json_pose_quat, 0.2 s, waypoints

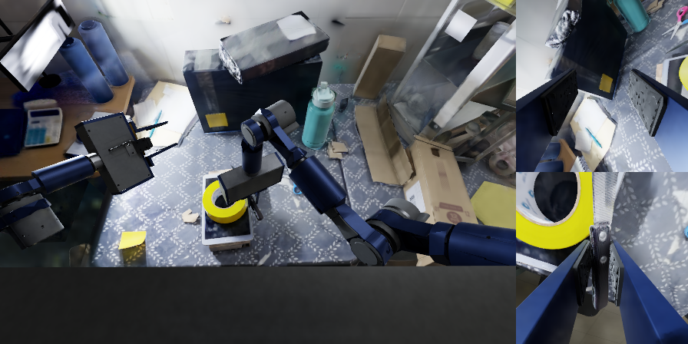R 433 19 127, 3 3 -100, 45 -89 -1, 17. L 531 232 302, 75 -52 -41, -61 -32 -72, 49. Base. Head 0 57. Camera 120 2 776, 54 0 -84, 0 -100 0
{"right": {"position": [0.433, 0.019, 0.127], "rotation": [0.009, -0.973, -0.231, -0.018], "gripper": 0.017}, "left": {"position": [0.531, 0.232, 0.302], "rotation": [0.082, -0.607, 0.578, -0.538], "gripper": 0.049}, "base": [0.000, 0.000, 0.000], "head": [0.000, 0.996]}

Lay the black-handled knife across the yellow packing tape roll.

{"right": {"position": [0.434, 0.029, 0.126], "rotation": [0.013, -0.965, -0.261, -0.022], "gripper": 0.003}, "left": {"rotation": [0.082, -0.607, 0.578, -0.539]}, "head": [0.000, 0.994]}
